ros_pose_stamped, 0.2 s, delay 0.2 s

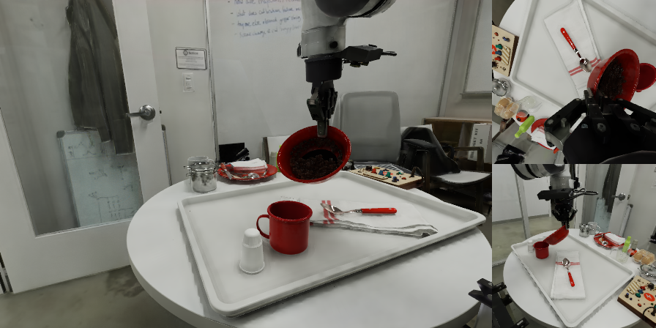R 541 53 230, 6 -13 -99, -39 91 -15, 7. Camera 124 483 300, 86 -45 -25, -47 -88 -3
pose: {position: {x: 0.5407, y: 0.0531, z: 0.2301}, orientation: {x: -0.202, y: 0.977, z: -0.072, w: 0.015}}
gripper: {position: 0.0067}

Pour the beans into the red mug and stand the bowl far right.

pose: {position: {x: 0.5289, y: 0.0914, z: 0.2193}, orientation: {x: -0.199, y: 0.963, z: -0.180, w: 0.033}}
gripper: {position: 0.0000}
